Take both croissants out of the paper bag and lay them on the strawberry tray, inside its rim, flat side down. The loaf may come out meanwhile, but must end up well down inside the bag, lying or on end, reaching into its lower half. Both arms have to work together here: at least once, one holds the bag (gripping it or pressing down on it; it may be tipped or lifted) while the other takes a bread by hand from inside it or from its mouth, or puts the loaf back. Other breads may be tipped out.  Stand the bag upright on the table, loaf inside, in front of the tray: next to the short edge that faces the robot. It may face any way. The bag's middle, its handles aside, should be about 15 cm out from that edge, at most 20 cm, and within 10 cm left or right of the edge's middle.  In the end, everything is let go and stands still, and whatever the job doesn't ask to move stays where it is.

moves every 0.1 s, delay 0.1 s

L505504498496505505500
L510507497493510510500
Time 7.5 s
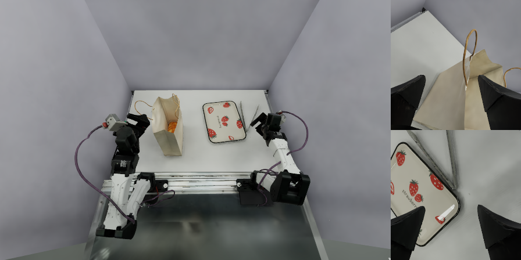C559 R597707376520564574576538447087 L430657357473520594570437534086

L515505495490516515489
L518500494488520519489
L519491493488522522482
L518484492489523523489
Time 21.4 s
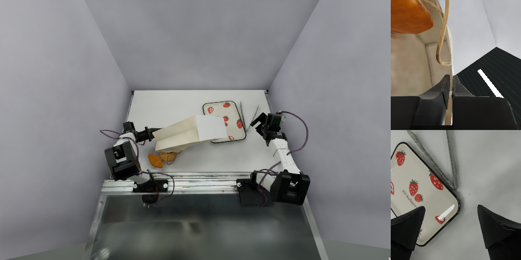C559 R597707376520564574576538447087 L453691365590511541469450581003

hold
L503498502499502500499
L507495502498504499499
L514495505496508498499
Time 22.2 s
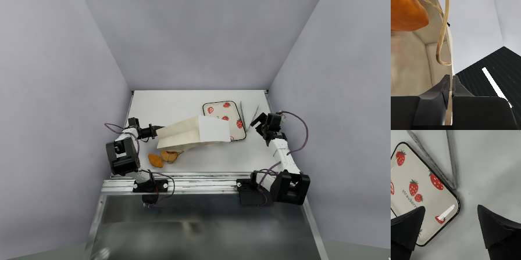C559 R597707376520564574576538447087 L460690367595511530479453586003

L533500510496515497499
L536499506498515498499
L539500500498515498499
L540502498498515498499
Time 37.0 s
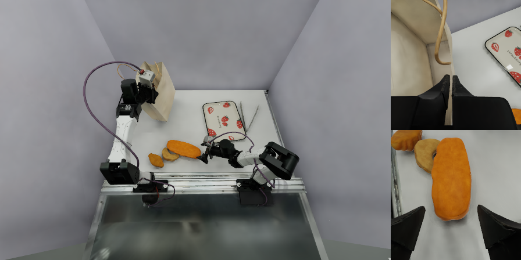C559 R504725343409529528529500596087 L449653398538532587591503459003

R490529504499502498500
R486522506500502499500
R484509508
R482498512503502503500
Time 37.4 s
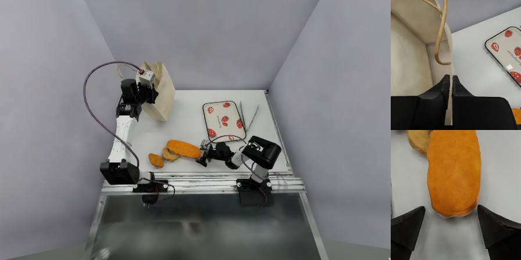C559 R503738341410537525528502596087 L449653398538532587591503459003

R484488514504503504500
R487487513504503504500
R491489510503503503460
R493491509502503503460
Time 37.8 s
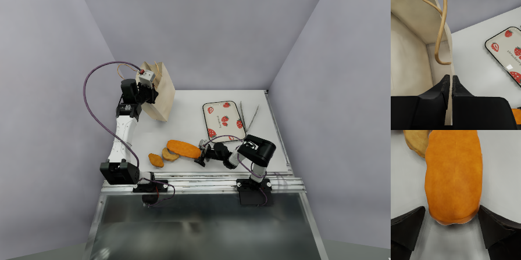C559 R500739343410536526528502596082 L449653398538532587591503459003

R493492508502503503460
R493492508502502502460
R493492508502502502460
R495493507501502502460
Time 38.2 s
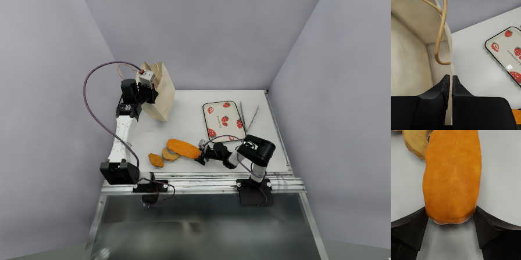C559 R500738344410535527529501596072 L449653398538532587591503459003

R503501499497501496490
R511510492492501490490
R507485494495500494490
R501455499499500500490
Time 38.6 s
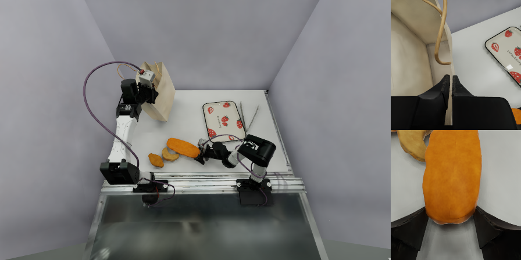C559 R500738344412537528530501595072 L449653398538532587591503459003

R498448501501500503490
R495450502503500505490
R499476499
R503499496497499498490
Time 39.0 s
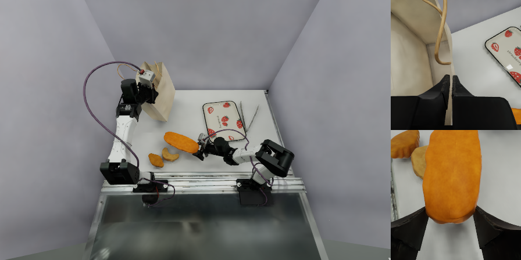C559 R497721346409530530531499595072 L449653398538532587591503459003

R504506496497499497490
R503502497
R502500498
R502500498
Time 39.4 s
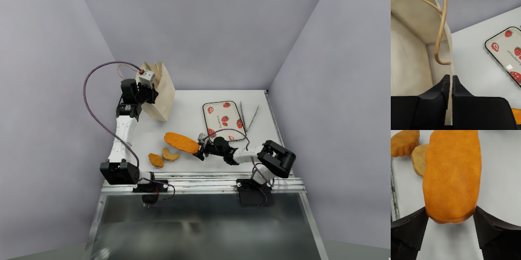C559 R498722346410533529531499595072 L449653398538532587591503459003

R501498498
R501497499
R501496500
R500496500
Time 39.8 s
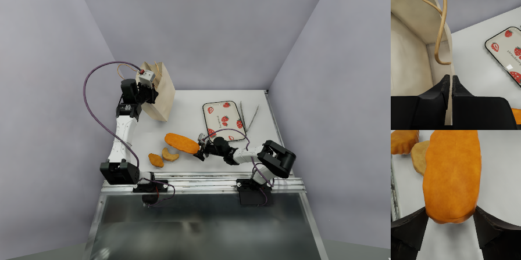C559 R499723345411534529531500595072 L449653398538532587591503459003

R500497500
R499499498
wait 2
R503503499494502498490 L497500500502500507499
R507507499488504496490 L494501501504500513499
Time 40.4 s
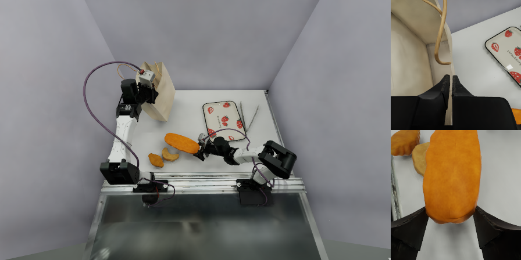C559 R498722345410534529531500595072 L449653398538532587591503459003

R509500505483507497490 L493501500507501520499
R508491512482509498490 L493502499509502525499
R509481519482512500490 L494501497510502528499
R510476519481513500490 L494499495512502529499
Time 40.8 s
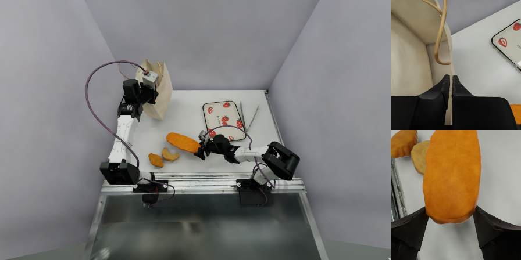C559 R500720346412538529536512592072 L449654399536534587589517457003

R513477516480513500490 L493498495514502530499
R516479513479513499490 L492499495516502530499
R519480511479513499490 L491503496517501531499
R520480509478513500490 L492507498517501531499
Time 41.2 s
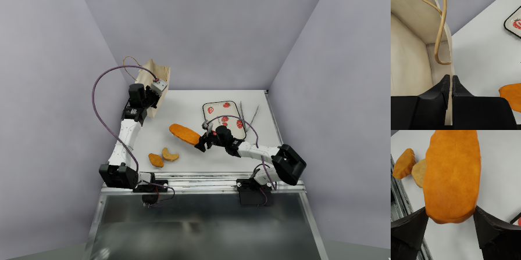C559 R503710353415540535547526584072 L450659396532536588579542454003

R522477506479513500490 L493510498517501531499
R523476505479513501490 L493511499518501530499
R524474502479513501490 L492510499519501530499
R525474500479514501490 L492509500520501529499
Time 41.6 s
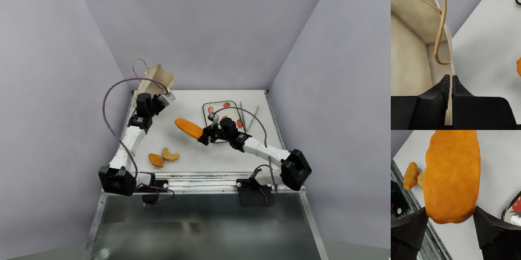C559 R508700356419543540557541571072 L451669394527537589561564454003

R527474497478514502490 L493511500519501528499
R528475494478514502490 L495514500519501527499
R529473493480514503490 L495517499517501524499
R528471493482513503490 L495517499516501522499
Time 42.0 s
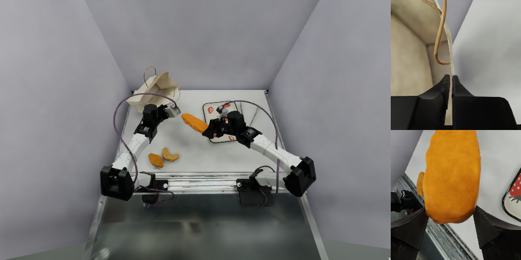C559 R515688357423546544564554555072 L451682392523536590541581458003

R520482493487509502490 L494502501515499515499
R516484495490507502490 L494496503516499514499
R513486497493506501490 L495495504517499514499
R510490499494505500490 L496506502516499515499
